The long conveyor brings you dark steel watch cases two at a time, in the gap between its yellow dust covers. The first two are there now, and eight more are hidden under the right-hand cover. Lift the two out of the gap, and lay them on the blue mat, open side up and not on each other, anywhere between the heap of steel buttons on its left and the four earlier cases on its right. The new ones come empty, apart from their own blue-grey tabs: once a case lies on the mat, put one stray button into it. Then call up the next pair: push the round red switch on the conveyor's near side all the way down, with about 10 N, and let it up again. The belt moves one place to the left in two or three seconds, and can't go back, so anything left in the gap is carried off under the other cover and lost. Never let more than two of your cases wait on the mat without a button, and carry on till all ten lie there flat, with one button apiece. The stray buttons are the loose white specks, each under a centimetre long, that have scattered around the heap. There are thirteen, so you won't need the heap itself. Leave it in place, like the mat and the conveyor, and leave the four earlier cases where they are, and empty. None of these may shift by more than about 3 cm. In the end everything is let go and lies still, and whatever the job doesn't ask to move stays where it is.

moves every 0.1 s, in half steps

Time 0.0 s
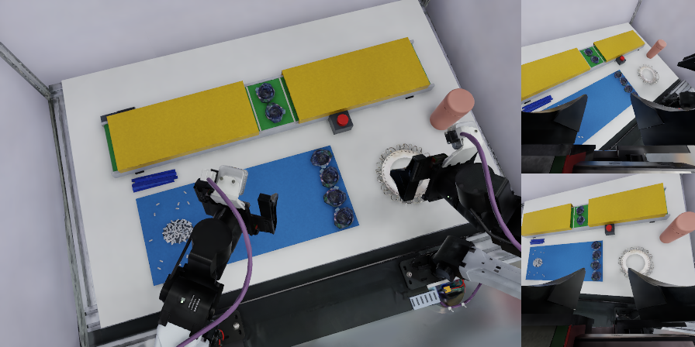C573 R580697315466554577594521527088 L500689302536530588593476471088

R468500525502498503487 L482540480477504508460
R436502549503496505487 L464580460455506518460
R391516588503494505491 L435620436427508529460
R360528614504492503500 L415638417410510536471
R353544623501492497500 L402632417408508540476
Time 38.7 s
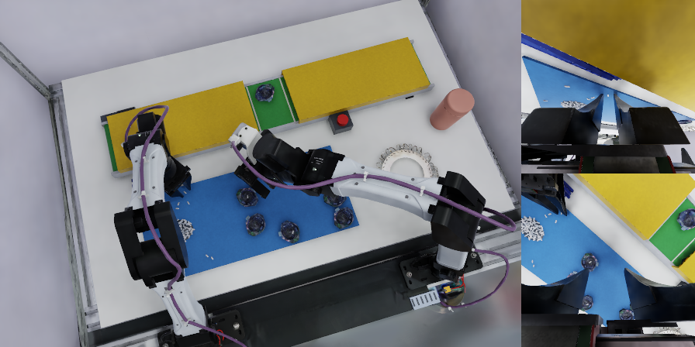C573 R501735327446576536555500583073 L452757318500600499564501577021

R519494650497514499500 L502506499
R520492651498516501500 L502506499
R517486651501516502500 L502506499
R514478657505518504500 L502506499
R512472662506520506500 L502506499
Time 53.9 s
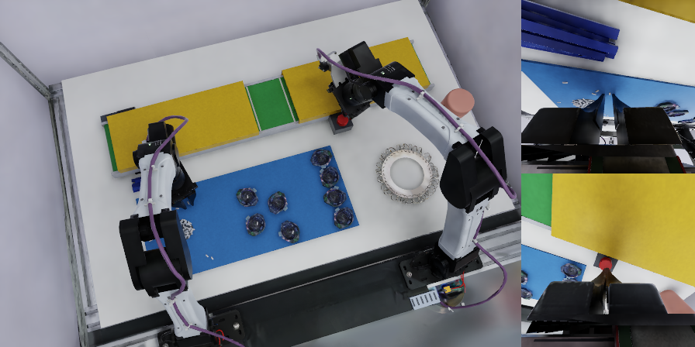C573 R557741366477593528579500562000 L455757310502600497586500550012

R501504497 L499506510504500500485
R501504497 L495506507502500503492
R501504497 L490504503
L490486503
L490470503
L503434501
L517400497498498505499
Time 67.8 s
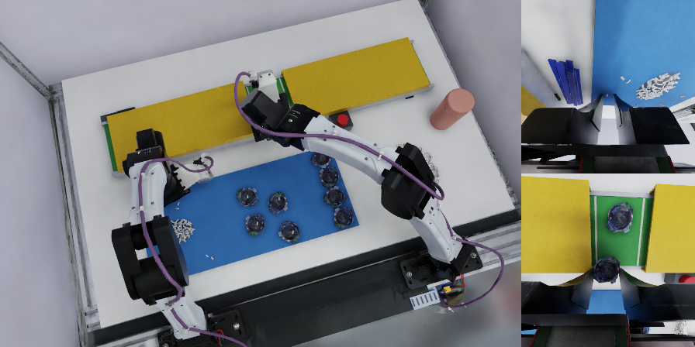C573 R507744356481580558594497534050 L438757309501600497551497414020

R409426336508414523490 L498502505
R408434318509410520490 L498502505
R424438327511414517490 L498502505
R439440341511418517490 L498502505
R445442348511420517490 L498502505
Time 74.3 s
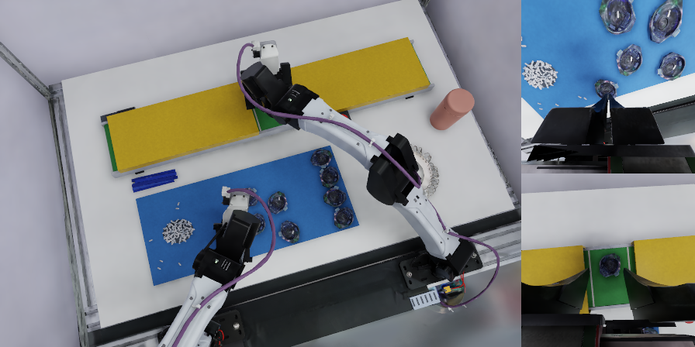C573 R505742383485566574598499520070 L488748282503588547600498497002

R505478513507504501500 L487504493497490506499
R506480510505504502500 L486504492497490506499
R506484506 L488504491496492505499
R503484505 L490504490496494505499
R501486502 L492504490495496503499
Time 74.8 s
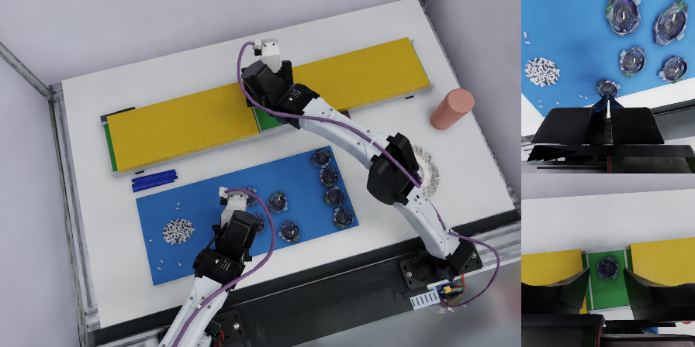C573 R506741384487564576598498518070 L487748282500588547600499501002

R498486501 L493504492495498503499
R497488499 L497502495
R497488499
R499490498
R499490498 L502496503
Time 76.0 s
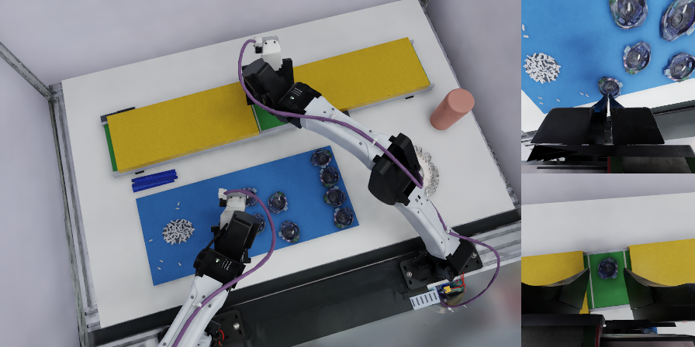C573 R506738385486563577598499518070 L487749281498589545600501502002

R499508498 L502496503
R499508498 L502496503
R499508498 L502496503
R499506498 L504496503
R502520499 L504512503
R503534501 L501528502
R503544501 L501536502
R504550500 L500542496
R503540501 L497536490
R501534502 L497524490
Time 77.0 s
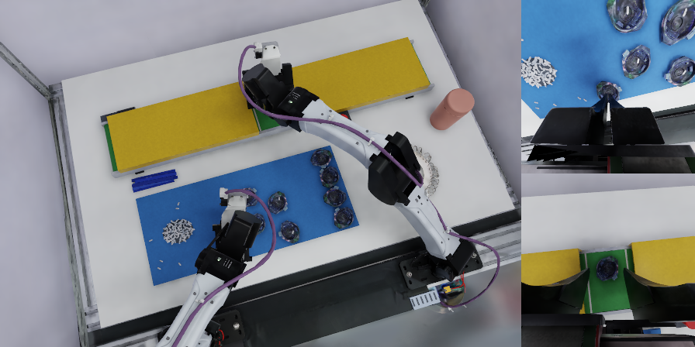C573 R507744384487563576598499518070 L487751282499589546600500502002

R501530502 L497514490498500501514
R503528501 L496510489498500501514
R503530501 L495494487497500502512
R504532500 L496478489
R504526500 L470464475494500501500
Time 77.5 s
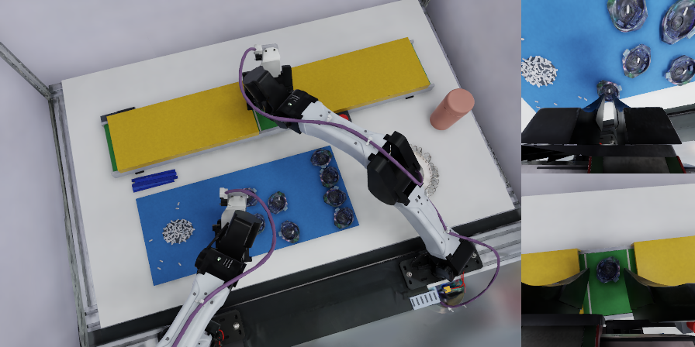C573 R506746385486562577598500518070 L487750282499589546600500502015

R506526499 L447454466492500498500
R506522499 L433468450477484492506
R506520499 L432488435459468488506
R506520499 L445502439447456483505
R506520499 L448508444443446479500
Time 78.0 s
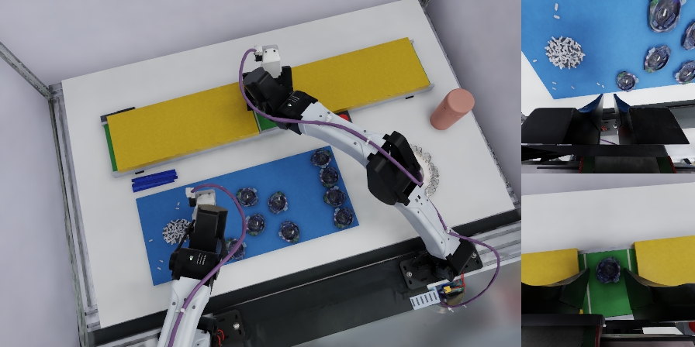C573 R506747385486562577598500518070 L474744278495594534597497522020

R506518499 L448506451443434476500
R504512500 L446502457447428475500
R500508500 L443508472455432477500
R499506498 L442514486462438480500
R498504497 L447524491474458487500
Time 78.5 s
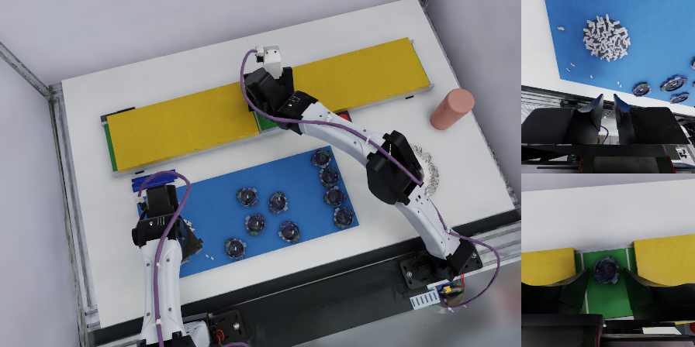C573 R507748385486563576598499518070 L459745276496600506578499563021

R499504498 L451532490486476492500
R499504498 L457538485495488496500
R499504498 L459544488
R499504498 L477554471494500494500
R499504498 L494560456485504490500
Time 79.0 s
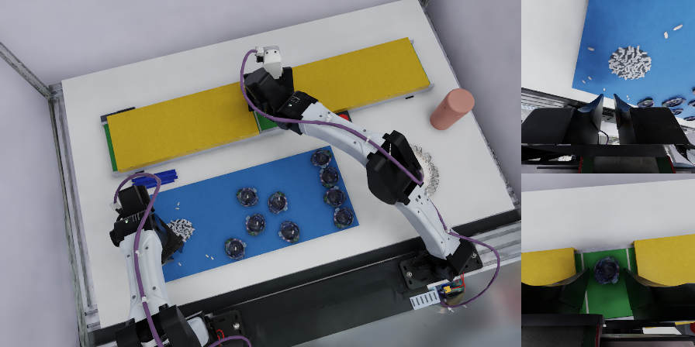C573 R507748385486563576598499518070 L450750276496600504570500572021

R499504498 L509546458485504490500
R499504498 L513530470490504490500
R499504498 L512518477493504492500
R499504498 L513514479493504492500
R499504498 L516514475493502492500
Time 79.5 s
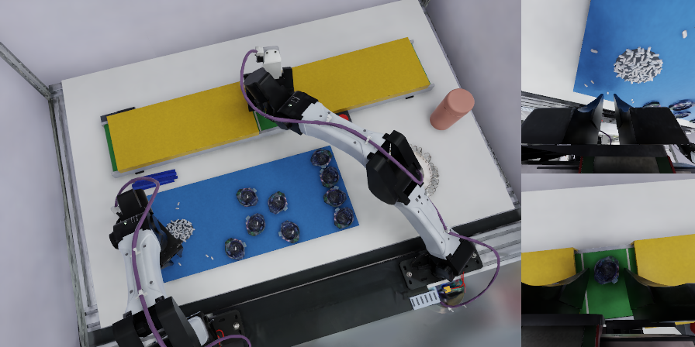C573 R507748385486563576598499518070 L449753275497600502571501571021

R499504498 L516514475493502492500
R499504498 L514512476493502492500
R499504498 L510506485495502496500
L505502493
L504500495
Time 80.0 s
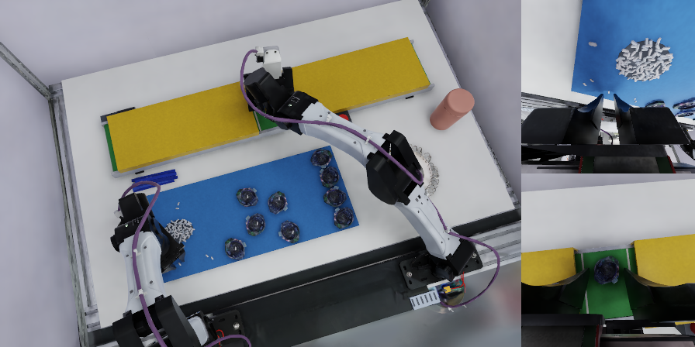C573 R507748385486563576598499518070 L451755272500600500571500570021

L504500495
L503500496
L503500496
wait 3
R500502500499500498460 L500504500
R500502500499500498460 L498508501
R502498499499500498460 L498512501
R504498500501500497460 L497514502
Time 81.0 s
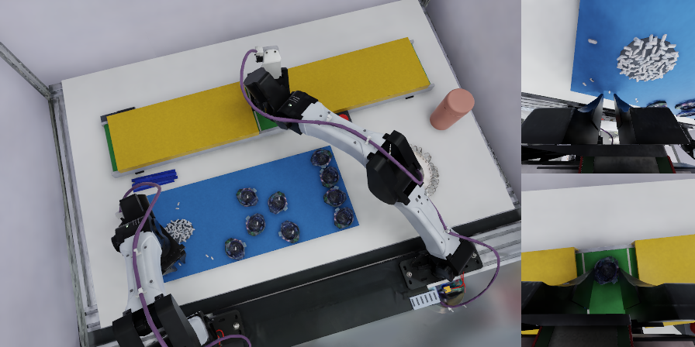C573 R507748385486563576598500519049 L451756271501600498571501570021

R491458489504498503460 L497514506500502500500
R477418476507494508460 L494514510
R466400448510478513490 L495512512
R454380421515462519490 L495508512505502502500
R463388379515448519490 L494506510
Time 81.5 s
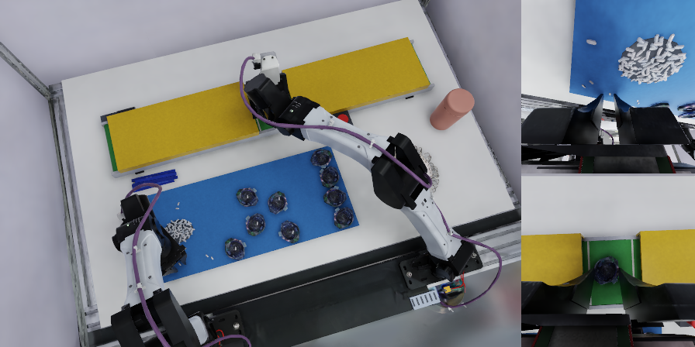C573 R506746376479565573596499528049 L451757271502600496572501570021

R467398363516442521490 L494506510
R471418349515436519490 L494506510
R471434340514432517490 L497506511
R479446351516438516490 L497506511
R490448363517446518490 L497506511
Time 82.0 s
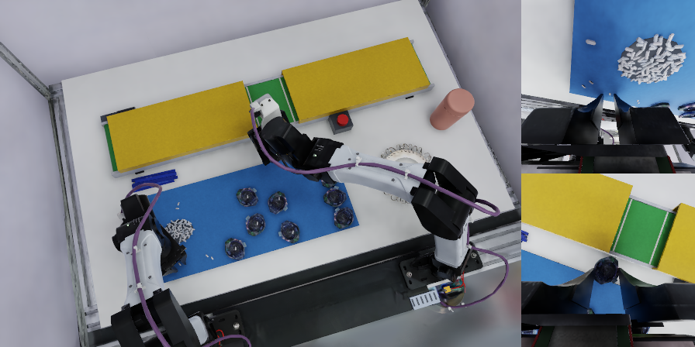C573 R506741344452565559578501562049 L451757271502600497572501569021

R489470389517464518490 L494506510
R484494410515478519490 L494506510
R484524443511490517490 L495506512
R492550465508496510490 L497506511
R499542494506502510490 L497506511
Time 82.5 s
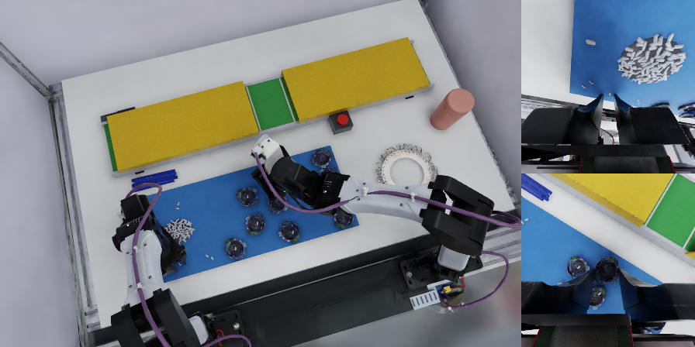C573 R506749326442563551567500574049 L451757271502600497572501569021

R499538510505504509490 L494506510
R501526513507506508490 L494506510
R496512514507506508490 L496506509
R502508512505506504490 L497506511
R511514508503506501490 L497506511
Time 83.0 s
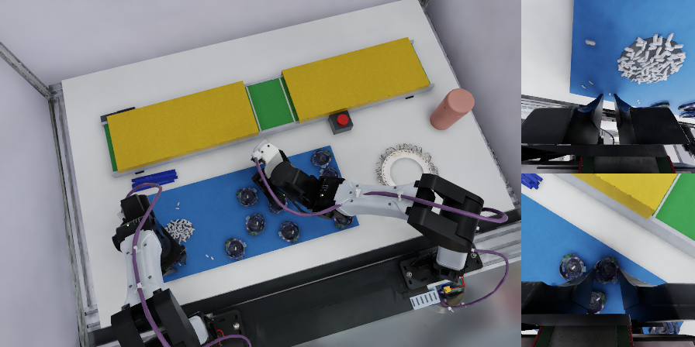C573 R506755326443564551567500575049 L451757271502600497572501569021

R513512507 L497506511
R511508508503506501490 L496506509
R511508508503506501490 L494506510
R511508508503506501490 L494506510
R511508508503506501490 L497506511
R511508508503506501490 L497506511
R511508508 L497506511
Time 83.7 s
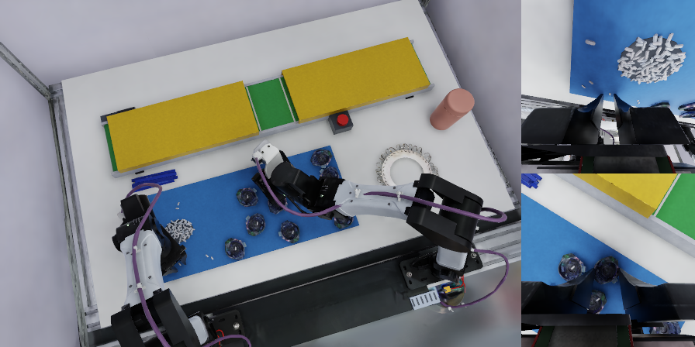C573 R506755326442564551567500574049 L451757271502600497572501569021

R511508508 L494506510
R511508508 L494506510
R506502503 L496506509504500503479
R499498498 L497508511504500503479
R500496500502506499516 L493506508503500505488
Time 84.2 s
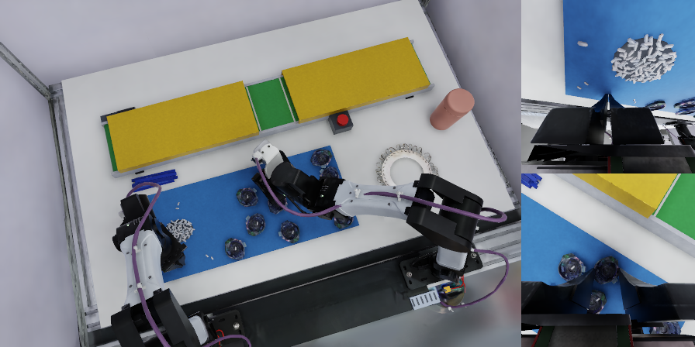C573 R506755326442564551567500574049 L453757272505600499572497569002

R503494501502506499516 L487504501499500507500
R503476505502506499516 L487488501499500507500
R500456504 L487470501499500507500
R512432505499502498500 L497434504497498506499
R523406508496500497500 L507396505494496506499
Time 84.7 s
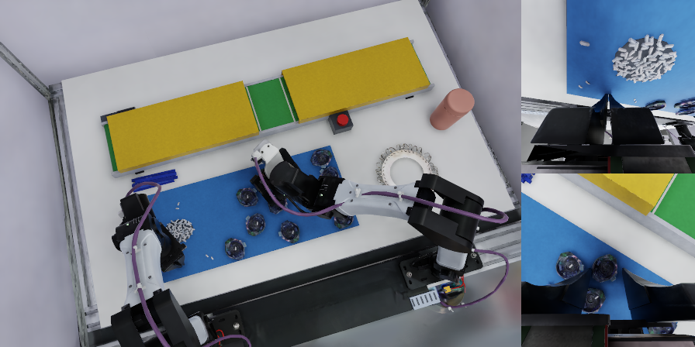C573 R507755326445566552567498574064 L452757272504600499572498569002

R568404515486498487460 L519382556510500513499
R605412524477498479460 L535388595527504519499
R621430554468502472460 L558424600535516522499
R620450568464506468474 L569450592540522523499
R622470567460506465479 L590460604547528522499
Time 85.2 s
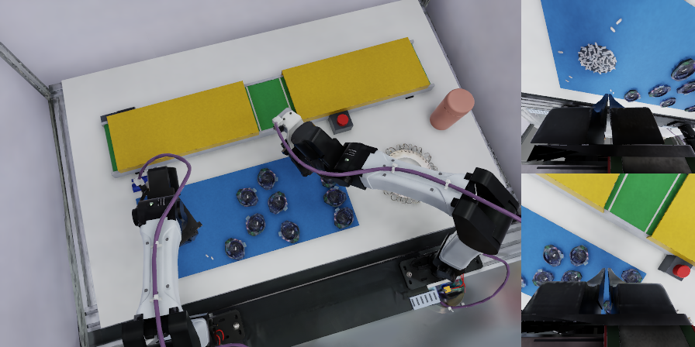C573 R525740337456578545572500570004 L462743287494599513582497557002

R633488559456504463493 L607460626556534522499
R634502560455506463500 L622464641557538521499
R626504567456508465500 L626462649559538520499
R590494571469504476500 L628464656561538519499
R561486569481500486500 L628462660563540518499
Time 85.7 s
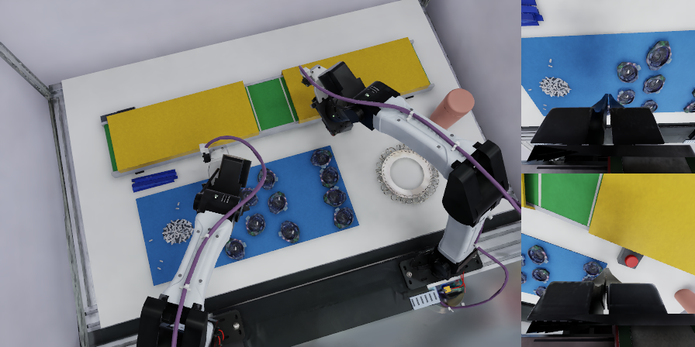C573 R546738357475592531579500561000 L487743307492591540597497526002

R542494559494496497500 L607462626556536515499
R535500558504494503500 L583464591549534514499
R542516534500496500500 L561464576537522509499
R547524519495498496500 L551468572530510504498
R532524505494496497500 L547486572520504503498
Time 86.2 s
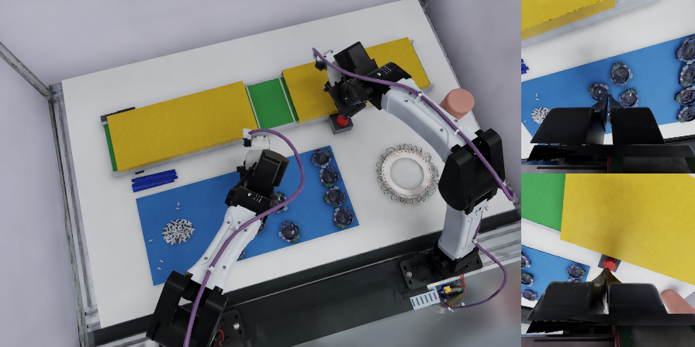C573 R555740366478593530579499561000 L501745319496582557600500507002

R518520495495496498500 L551488575520500498498
R509514491496496500500 L543496561515500498498
R502508492 L531506544509498500498
R502504495 L520496532508498498498
L515482531510496497498
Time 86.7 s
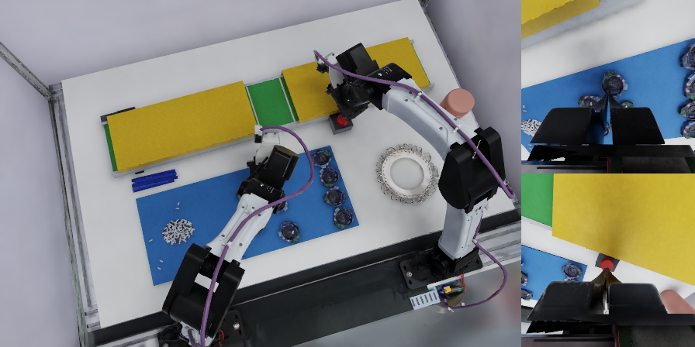C573 R556742365479593528579499562000 L505752323495583555600503505002

L515466531513496495498
L515462531513496495498
R501494502 L515462531513496495498
R502494503 L515462531513498495498
R501494502 L512466525511498496498
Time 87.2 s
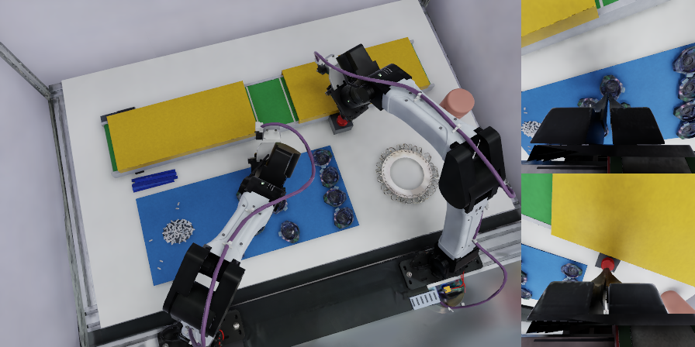C573 R556743365478594527578500562000 L506750326495582558600502505002

R501494502 L508478514508498498498
R500494500 L505490504
R498494501 L503494501
R500494500 L503494501
R500494500 L501494502
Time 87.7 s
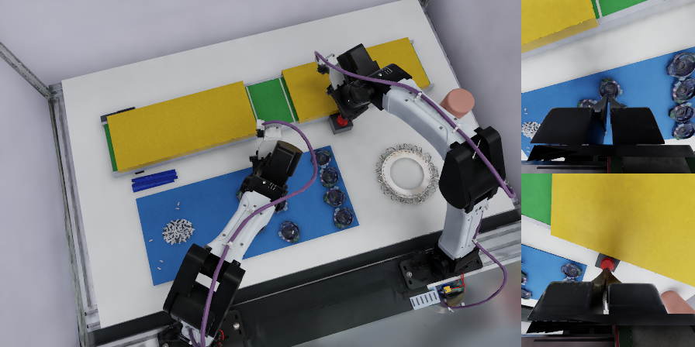C573 R556743365478594527578500562000 L507749327495580559600501506002

R500494500 L501494502
R500494500 L501494502
R500494500 L501494502
R500494500 L500496500
R500494500
R500496500
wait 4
R500508500 L497512499
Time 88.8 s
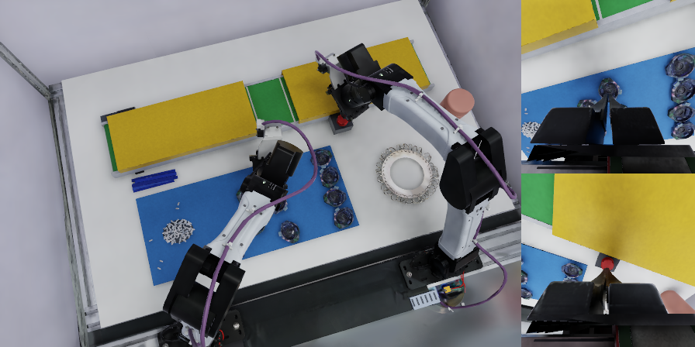C573 R556742365477593528578500562000 L507748327495580560600501506002

R500514500 L497528499
R500526500 L496536497
R500538500 L493546492
R498546501 L492546486493500504498
R497550504 L490540487493500504498
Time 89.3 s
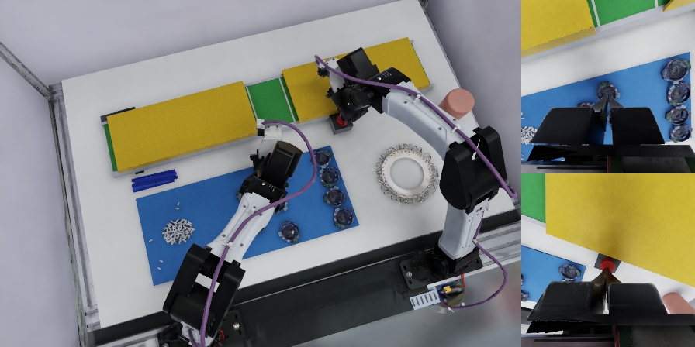C573 R557745364478594527578500562000 L508748329497578563600499506002

R497552506 L490534485491500505514
R496554505 L489532483491500505513
R496550505 L488516482490500506512
R496542505 L488500482490500506500
R497542504 L459492463487498505500
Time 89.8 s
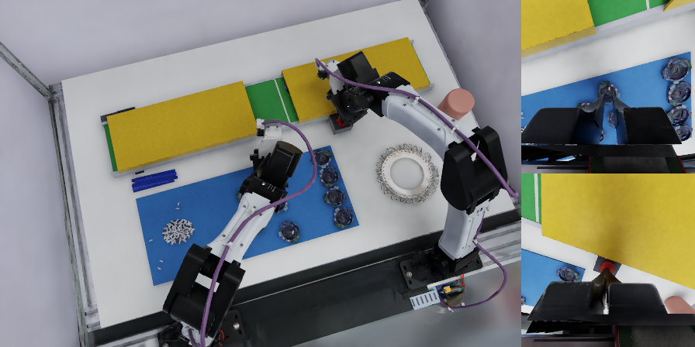C573 R557747365477593529578500562000 L508748328497578562600499506015

R497542504 L432480448488498502500
R498542501 L410484433485480497506
R498540501 L395506419476464495506
R502518492492500493500 L419532424467446486505
R508494482488500491500 L445550430463436479500
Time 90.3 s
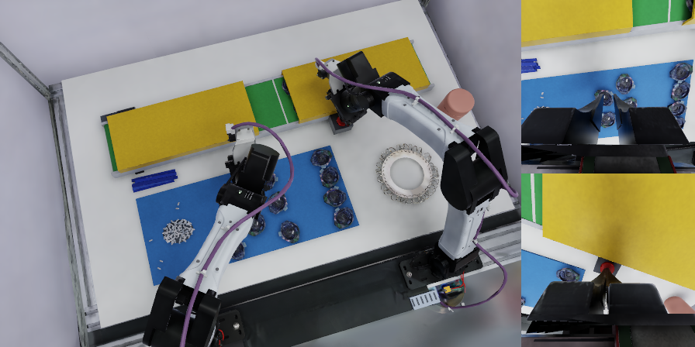C573 R556747365476593530578500562000 L495740322490579560597494524020

R487460498494504494500 L447554424461428471500
R468432513501510497500 L437546420462424469500
R414422534519514510540 L416538414464416468500
R366428547534518520540 L405530404464412465500
R332468536534516524540 L403528396463410463500
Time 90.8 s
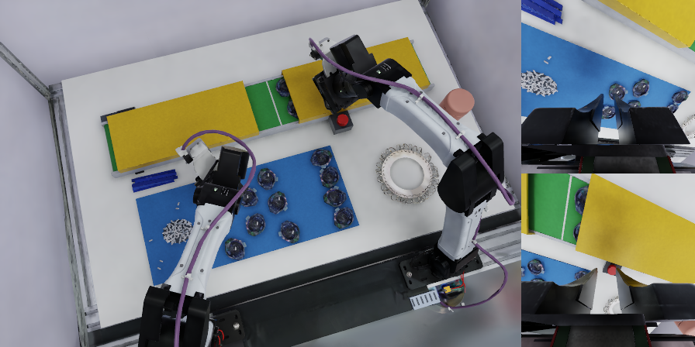C573 R544730370471586541580498560040 L480742314481588543572483567021

R315498534533518527537 L404528393463410461500
R346526519526518522533 L407530394463412461500
R376536507520520519520 L414532395463414459500
R404534508514518513500 L417530395462412457500
R415536515509514509500 L419530399464412456500
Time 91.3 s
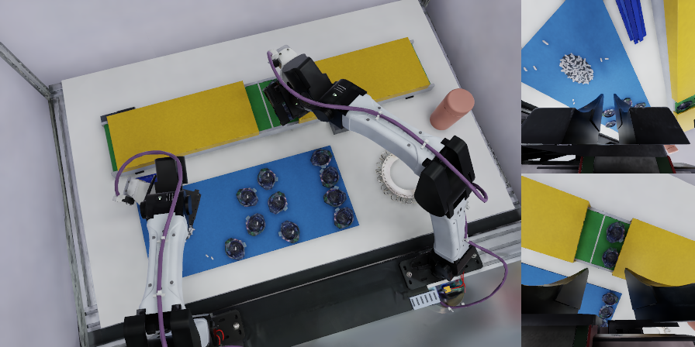C573 R519732368464577552582499558075 L457741302481595523518481596021

R436556520502512503500 L433528404464412456500
R451570518497510499500 L448524415468412454500
R472558511496508497500 L467522436470420455500
R479536512500508500500 L476522456474428457500
R483516510503506501500 L474528469480448468500
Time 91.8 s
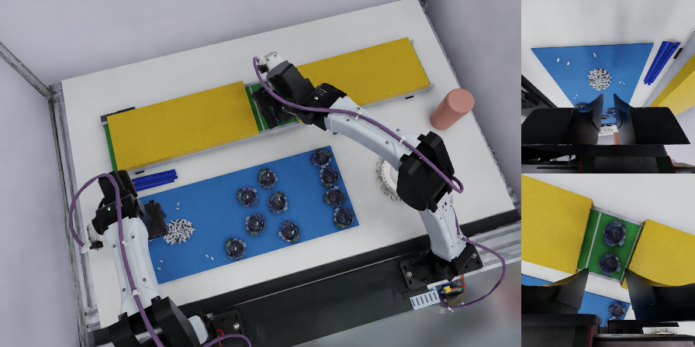C573 R514741369466579551583500556075 L442742293491599507465490593021

R483508510504506503500 L470534471486464476500
R483508510504506503500 L466540464488480482500
R483508510504506503500 L461544462490488487500
R485510506 L466556464490494487500
R489512504 L471566464490500487500
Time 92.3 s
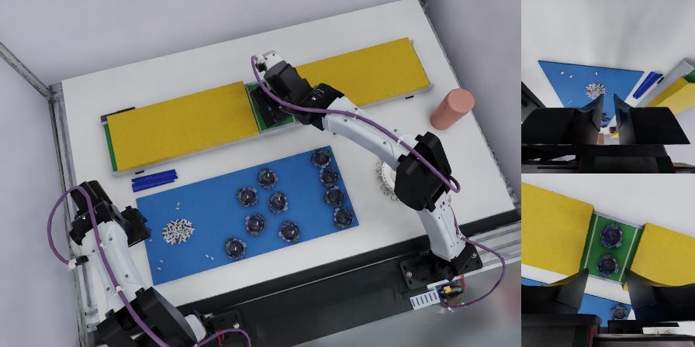C573 R512741370466578553584500554075 L431744290491599507450490586021

R497510502 L495576455486504483500
R499504503 L517582447480504477500
R500496504 L529568454482506476500
R499496503 L530550463484506479500
R501496502 L529538470488504482500
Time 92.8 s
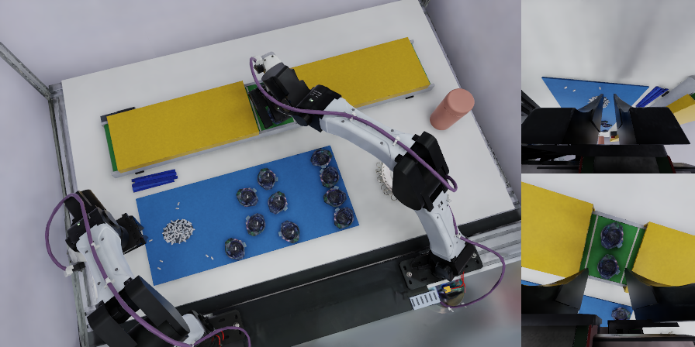C573 R511742370467578553585500553075 L428751287493600504450493587021

L530532472488504482500
L531532469488502482500
L533532468487502480500
L529530470488502482500
L522520478490502487500
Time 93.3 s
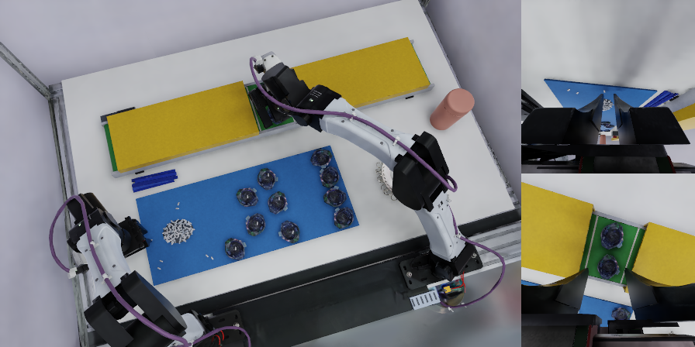C573 R511742370467578553585500553075 L430755285498600501451499587021

L514508488496502493500
L508500493
L503498496
hold
hold
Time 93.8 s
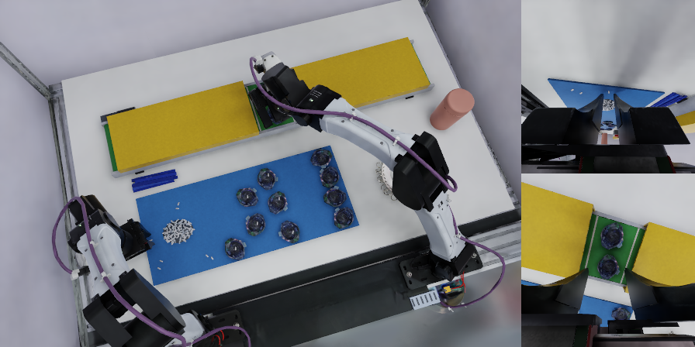C573 R511742370467578553585500553075 L432755284501600499452501588021

hold
hold
R506504499500516500500 L498502501
R512508500500534500500 L499508503
R514518501500540500500 L499512503500498500500
R512526498499538498500 L496516505
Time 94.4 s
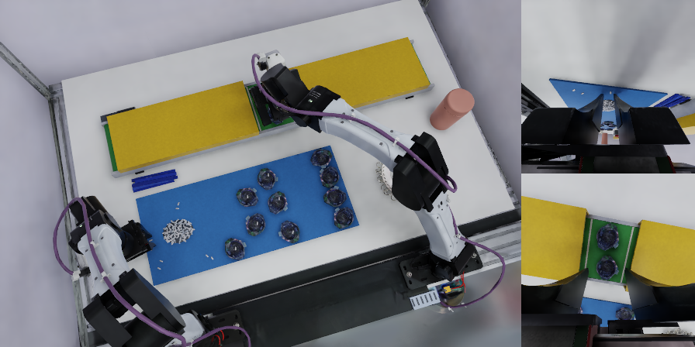C573 R512741371472577558590501544075 L432756283502600498452502588021

R511538496498526497500 L495514507
R511546496497516495500 L494512506
R511548496496510493500 L495510507
R510548494496508493500 L495508507
R510552494496506493500 L495508507
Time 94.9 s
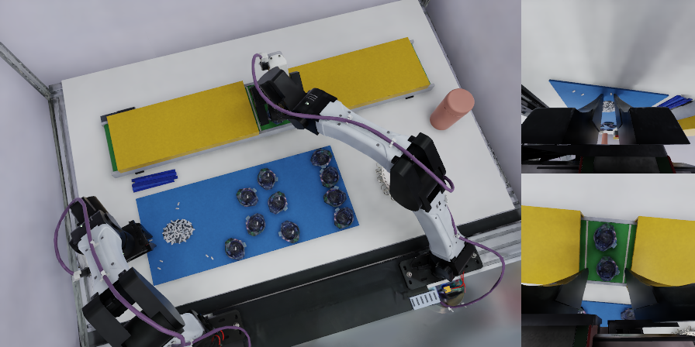C573 R512743371475576560593501537075 L432757283502600498452503588021

R510554492494504494500 L495506507
R511552491494504494500 L495506507
R511548491494504494500 L496504505
R511544491494504494500 L496502505
R511542491496504493500 L497502504
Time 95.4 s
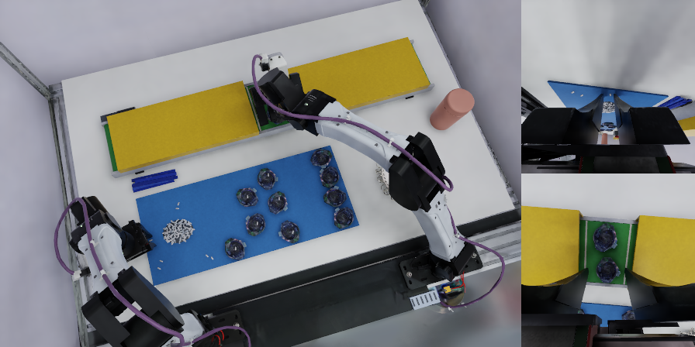C573 R512744371475576560593502536075 L432757283502600498452503588021

R513544490495504491500 L497502504
R513544490495502491500 L497502504
R513540490493502492500 L497502504
R507526492497502495500 L497502504
R503508496 L497502504
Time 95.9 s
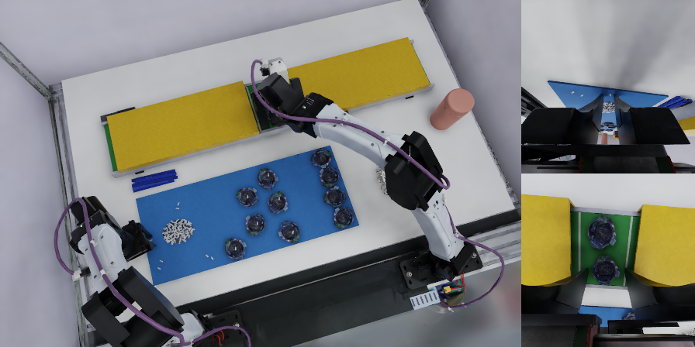C573 R513749370478578559594499535075 L432757283502600498452503588021

L497502504
L497502504
L497502504
L497502504
R501502497498500501460 L497502504
R501502497498500501460 L497502504
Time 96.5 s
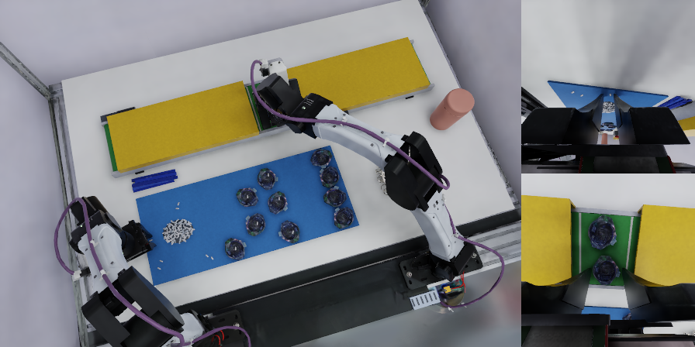C573 R513749370478578559594500535059 L432757283502600498452503588021

R503500498499500498460 L497502504
R503496498499500498460 L497502504
R499464482498498497460 L497502504
R493432467498498497460 L497502504
R464414431501488502490 L497502504
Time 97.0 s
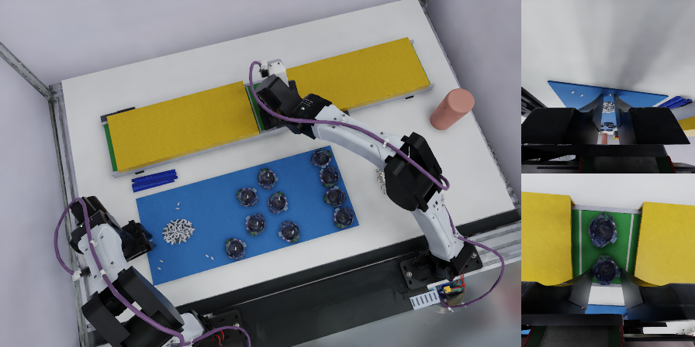C573 R513748368480579558594498535054 L432757283502600498452503588021

R432398403508480510490 L497502504
R421406370509472511490 L497502504
R425416352508470510490 L497502504
R418436328499464510490 L497502504
R408454309493460508490 L497502504
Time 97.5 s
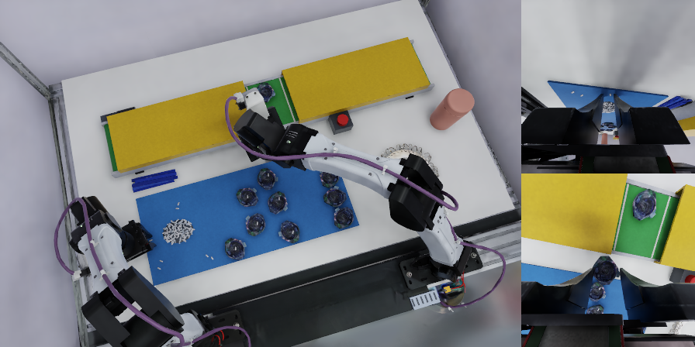C573 R500742343472578556586495550054 L432757283502600498452503588021

R413460319493460508490 L497502504
R422460340494464510490 L497502504
R424452364497468515490 L497502504
R419448375503472521490 L497502504
R423470394503480521490 L497502504
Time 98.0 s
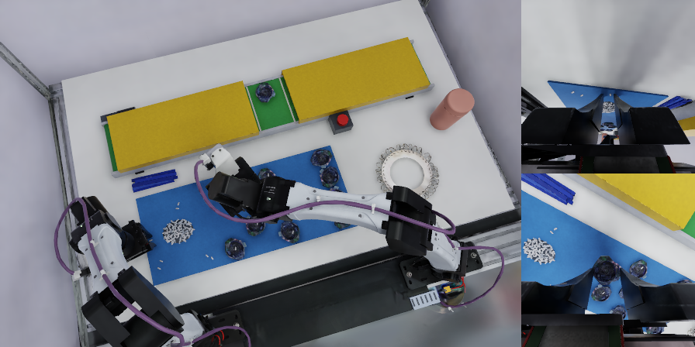C573 R486743314460578547573497568054 L432757283502600498452503588021

R422492404502486524490 L497502504
R446526441500494516490 L497502504
R469558474499500507490 L497502504
R492564498 L497502504
R505554513499504498490 L497502504
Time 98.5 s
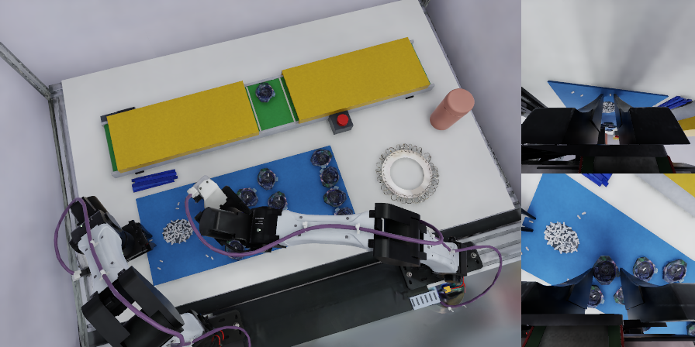C573 R478750298452576543567501574054 L432757283502600498452503588021

R502526515 L497502504
R493504516501504506490 L497502504
R497500515500504504490 L497502504
R510506513501504497490 L497502504
R511506512 L497502504
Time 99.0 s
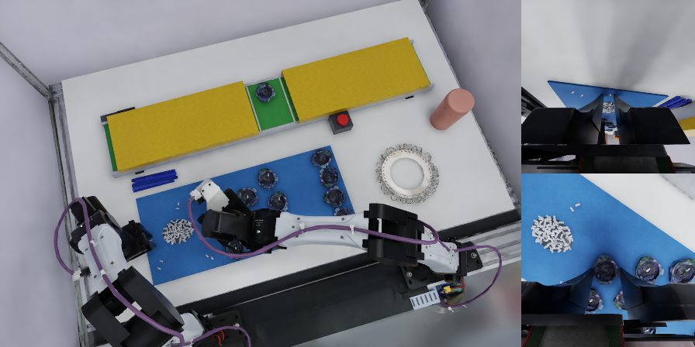C573 R479756298453577543568500574054 L432757283502600498452503588021

R510502513 L497502504
R510502513 L497502504
R510502513 L497502504
R510502513 L497502504
R510502513 L497502504
R510502513 L497502504
R510502513 L497502504
R509502511 L497502504
R509502511 L497502504
R509502511 L497502504
R505498504500502496516 L497504504501498502479
R501492497500502496516 L497506504501498502479
R502474499500502496515 L499504498498500501488
